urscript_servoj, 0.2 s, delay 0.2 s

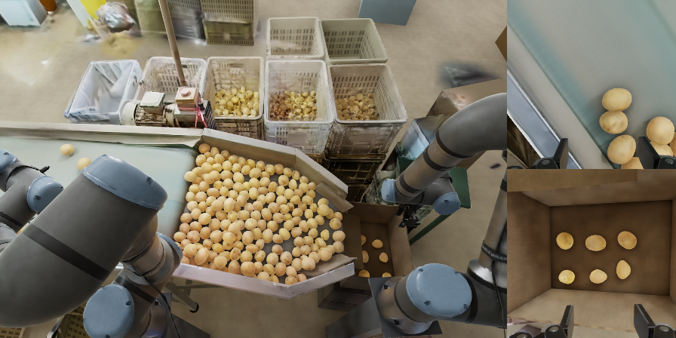R joints -100 -129 -133 -20 94 -90, 338 -563 -172, -20 11 -97, 96 -18 -21, 58. L joints -31 -78 -133 -61 90 14, 291 611 116, -1 -2 -100, 70 -71 0, 67. Camera -123 36 950, 56 -1 -83, -6 -100 -3
servoj([-1.7479, -2.2594, -2.3135, -0.3530, 1.6428, -1.5735]) # right
rq_move(87) # right
servoj([-0.5401, -1.3611, -2.3158, -1.0578, 1.5759, 0.2406]) # left
rq_move(59) # left

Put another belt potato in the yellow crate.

servoj([-0.6299, -1.4934, -2.3559, -0.8683, 1.5705, 0.2348]) # left
